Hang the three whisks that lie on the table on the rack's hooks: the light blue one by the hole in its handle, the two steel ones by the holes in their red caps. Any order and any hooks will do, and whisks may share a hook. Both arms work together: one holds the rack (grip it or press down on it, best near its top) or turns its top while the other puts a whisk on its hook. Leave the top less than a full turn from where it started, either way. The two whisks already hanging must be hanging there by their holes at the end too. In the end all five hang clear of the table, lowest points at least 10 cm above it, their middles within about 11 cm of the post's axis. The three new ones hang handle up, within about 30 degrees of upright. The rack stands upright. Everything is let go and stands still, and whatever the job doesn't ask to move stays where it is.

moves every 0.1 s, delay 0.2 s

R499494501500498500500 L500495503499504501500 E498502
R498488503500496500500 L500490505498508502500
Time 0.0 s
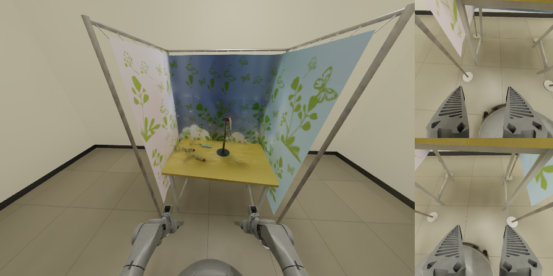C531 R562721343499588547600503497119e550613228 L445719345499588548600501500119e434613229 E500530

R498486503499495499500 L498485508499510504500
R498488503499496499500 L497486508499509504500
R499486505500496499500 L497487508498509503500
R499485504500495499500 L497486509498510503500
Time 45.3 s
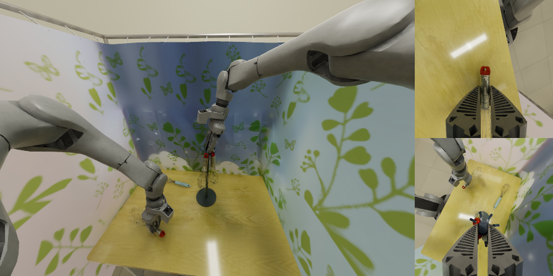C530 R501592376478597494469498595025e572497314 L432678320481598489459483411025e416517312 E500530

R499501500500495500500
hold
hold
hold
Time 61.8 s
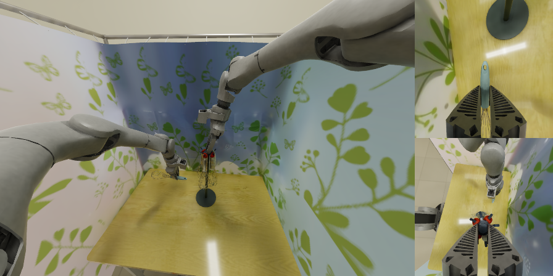C530 R501592376476597500492498600025e571490310 L444666396501598520486520403023e426525316 E500530

L511422476499487478490e452449460
L526419473499488475490e453456453
L540418471499490473490e457466449
L550419469500492472490e461475449
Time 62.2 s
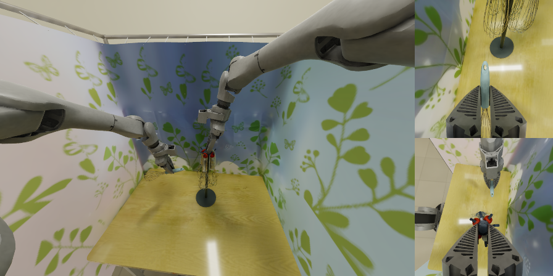C530 R501592376476597500492498600025e571490310 L445639386524595518509516402023e408506304 E500530

L553424471501494474490e467484452
L550430477502497477490e474492459
L540444482501498482490e482497470
L525464489501499489490e489499482
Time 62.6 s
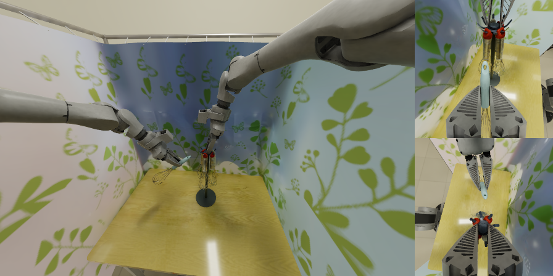C530 R501592376476597500492498600025e571490310 L464610372555581520525508403023e394497286 E500530

L511485495501500495490e495500492
L503496499
L502498500
hold
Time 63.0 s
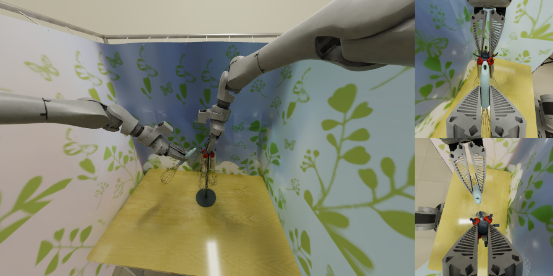C530 R501592376476597500492498600025e571490310 L472598368565573522527505404023e390496278 E500530

hold
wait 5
L504502502
L509504504
L511507503
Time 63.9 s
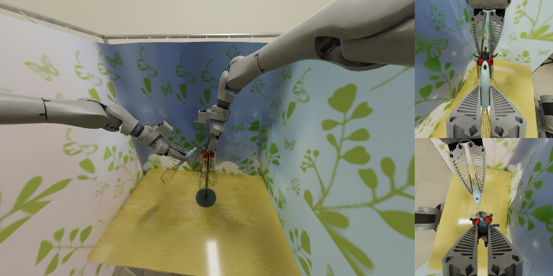C530 R501592376476597500492498600025e571490310 L473597368566572522527505404023e390496279 E500530

L510508503500501501490
L507507502
L505506502
L503505502
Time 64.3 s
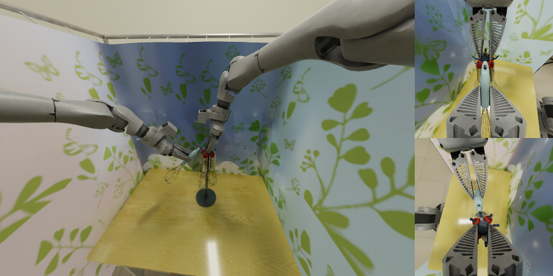C530 R501592376476597500492498600025e571490310 L477599369566572522526506404023e392495282 E500530

L502505502
L503505502
L503505502500500499490
L504506502500500497490
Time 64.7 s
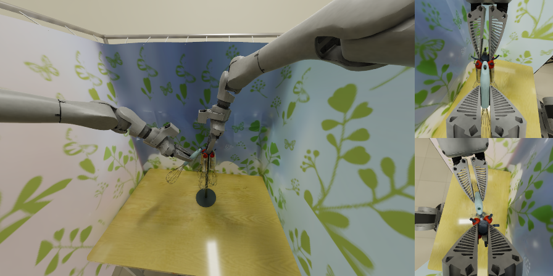C530 R501592376476597500492498600025e571490310 L479600370565572522526506404023e393496283 E500530

L504507503500500497490
L505508503501500494490
L505507502502500492490
L502507501502499494490
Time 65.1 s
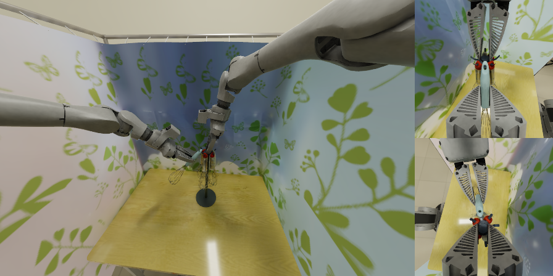C530 R501592376476597500492498600025e571490310 L481602370569569522526505404023e393498285 E500530

L502507502502499494490
L503507501501500493490
L502508501501500493490
L502507501501501494490
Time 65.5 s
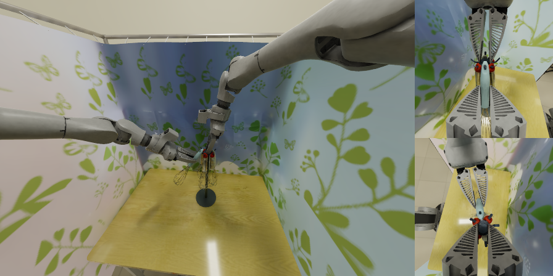C530 R501592376476597500492498600025e571490310 L483603371575561524527505404023e391504285 E500530

L502506501501500494490
L502506500501500494490
L502505501501500495490
L501505501501500496490
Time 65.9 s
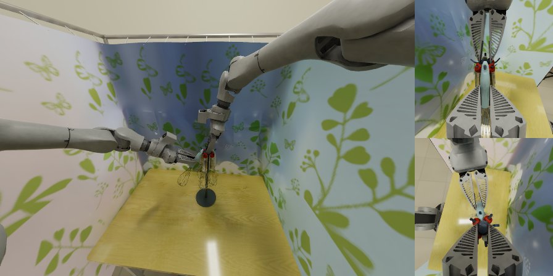C530 R501592376476597500492498600025e571490310 L485605371581553525527505404023e390509287 E500530

L501505500501500496490
L501505500500500496490
L501504500500500497490e504504507
L501504500500500497490e504503507
